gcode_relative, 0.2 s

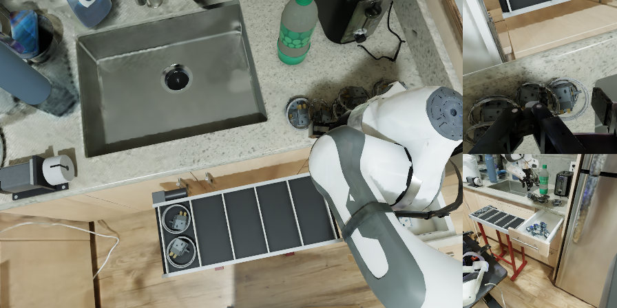R 671 -2 127, 24 22 -95, 5 97 24, 52. Camera 444 181 850, 26 5 -97, -4 -100 -6

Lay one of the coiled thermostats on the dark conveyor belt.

G91 G1 X24.1 Y14.3 Z6.9 A-2.0 B0.5 C4.5 S51.3
